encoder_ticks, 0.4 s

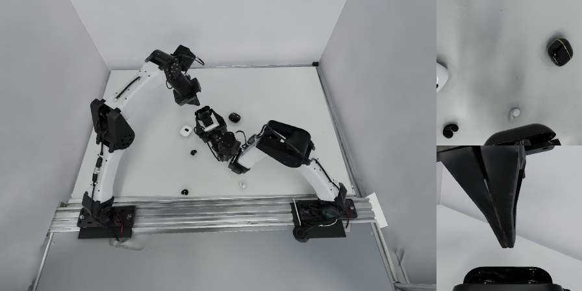R joints 62 135 64 79 37 -19, 350 35 142, 91 41 11, 38 -90 23, 68. L joints -35 134 137 -75 17 -51, 396 64 173, 7 -39 -92, 20 -89 40, 0. Camera -197 -12 876, 49 0 -87, -3 -100 -2
2749,3581,2774,2950,2469,1831,68,1650,3574,3606,1196,2237,1465,0

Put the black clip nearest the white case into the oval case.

2749,3581,2775,2950,2469,1831,57,1635,3487,3522,1206,2234,1464,15
